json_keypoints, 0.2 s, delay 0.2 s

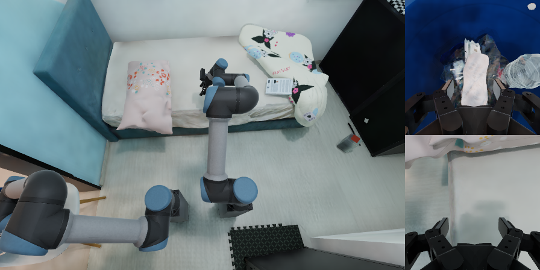R 785 -54 156, 5 48 -87, 99 -12 0, 77. L -39 1026 231, 0 41 -91, 100 0 0, 61. Camera -149 -3 1231, 46 -3 -89, -8 -100 -1
{"right": {"points": [778.4, -111.8, 260.7, 737.0, -48.1, 156.0, 833.0, -59.4, 155.8]}, "left": {"points": [-38.7, 976.9, 341.1, 2.0, 1025.6, 231.4, -79.4, 1025.7, 231.5]}}

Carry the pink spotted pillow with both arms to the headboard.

{"right": {"points": [778.4, -111.8, 260.7, 737.0, -48.2, 155.9, 832.9, -59.4, 155.8]}, "left": {"points": [-38.1, 972.8, 349.9, 1.9, 1021.8, 240.2, -78.9, 1021.3, 240.3]}}
